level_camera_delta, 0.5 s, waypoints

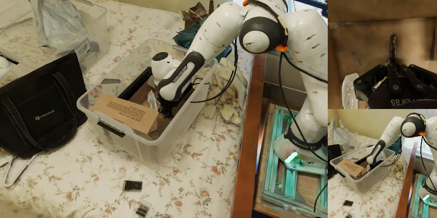R 18 974 797, 11 99 -8, -55 0 -83, 8. Camera 994, -1 76 65, 100 1 0

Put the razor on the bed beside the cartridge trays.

R499466500500500499492
